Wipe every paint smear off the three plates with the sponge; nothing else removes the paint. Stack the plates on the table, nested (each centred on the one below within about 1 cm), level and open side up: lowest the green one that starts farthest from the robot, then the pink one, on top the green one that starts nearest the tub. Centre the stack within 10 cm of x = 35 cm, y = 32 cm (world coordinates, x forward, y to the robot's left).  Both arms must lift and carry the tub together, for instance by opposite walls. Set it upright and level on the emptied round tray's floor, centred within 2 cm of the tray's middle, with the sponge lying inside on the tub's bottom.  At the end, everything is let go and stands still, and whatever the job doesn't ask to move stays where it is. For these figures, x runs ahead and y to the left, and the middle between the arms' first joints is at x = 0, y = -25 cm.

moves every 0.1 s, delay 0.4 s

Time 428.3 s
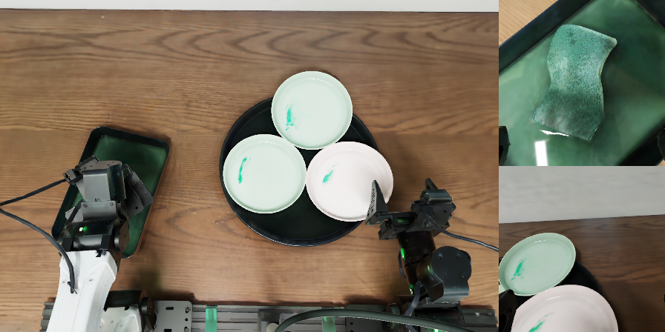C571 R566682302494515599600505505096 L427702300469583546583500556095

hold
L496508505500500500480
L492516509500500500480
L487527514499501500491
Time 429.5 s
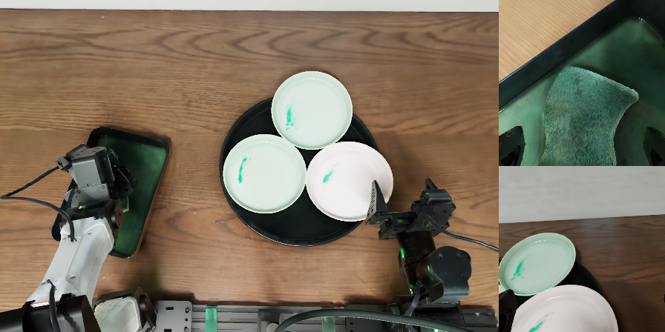C571 R566682302494515599600505505096 L417713311464580548580499560076

L508512492498504498500
L508511491498504498500
L508512491497504498500
L507509493498503498500
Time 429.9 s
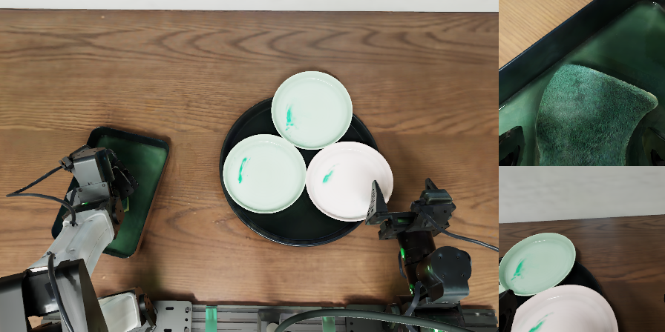C571 R566682302494515599600505505096 L416718312465581547581500559076

L504504497
L503502499
hold
hold
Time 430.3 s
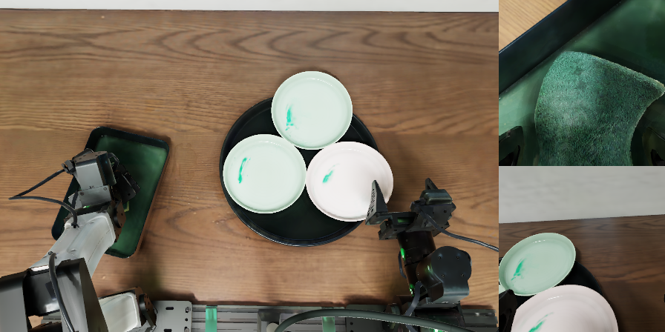C571 R566682302494515599600505505096 L417720310467582546582501558076

hold
L500500500500500500461
L500500500500500500461
L500500500500500500480
L500499500500500500483
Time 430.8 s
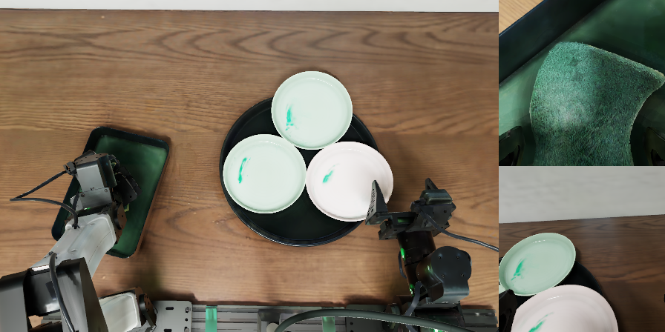C571 R566682302494515599600505505096 L418721310468583546582500557076

L500499500500500500483
L500499500500500500483
L498492505
L495485511
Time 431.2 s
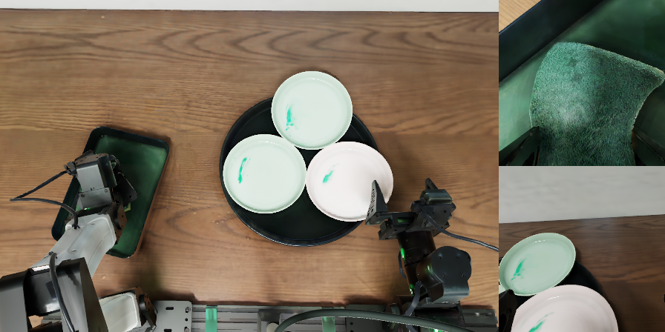C571 R566682302494515599600505505096 L418721310468583546582500557054

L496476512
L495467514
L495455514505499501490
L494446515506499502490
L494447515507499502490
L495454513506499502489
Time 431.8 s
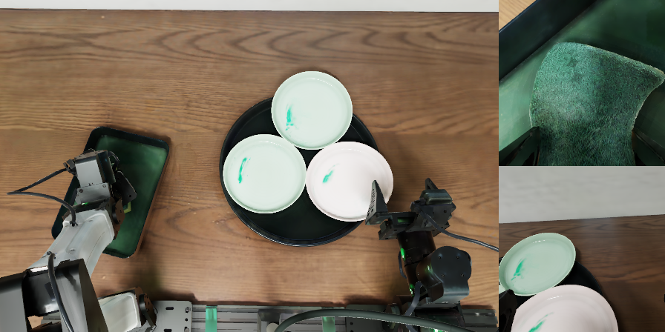C571 R566682302494515599600505505096 L418719309470585542583502556054

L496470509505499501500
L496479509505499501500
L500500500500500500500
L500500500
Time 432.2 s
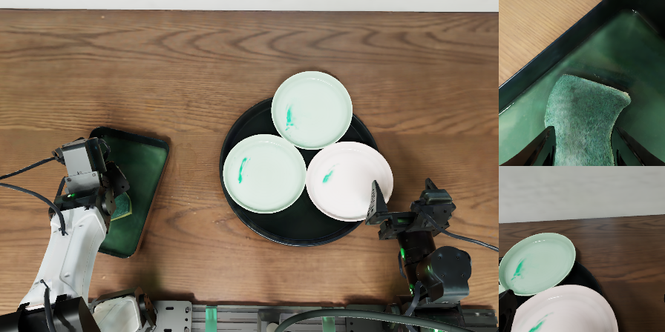C571 R566682302494515599600505505096 L418707311470585543583501556037

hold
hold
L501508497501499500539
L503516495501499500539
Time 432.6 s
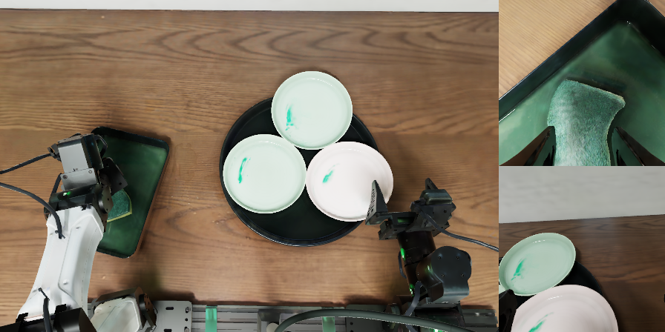C571 R566682302494515599600505505096 L418704311469584544583501556037

L504523491501498500518
L504525489501497501500
L504526490500496501500
L502526491500496501500
L499525494499496501500
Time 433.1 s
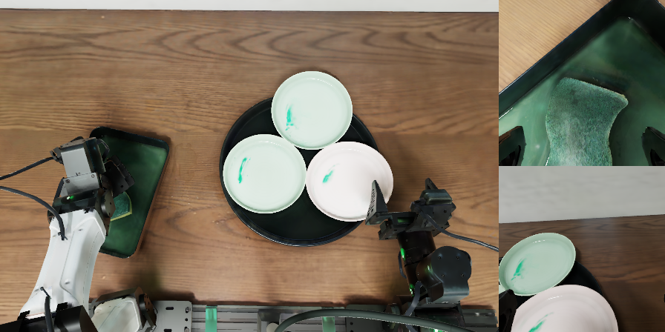C571 R566682302494515599600505505096 L418707310469584545583500556075

L498524495499496501500
L498516496499497501500
L498508496498497501500
L498501498
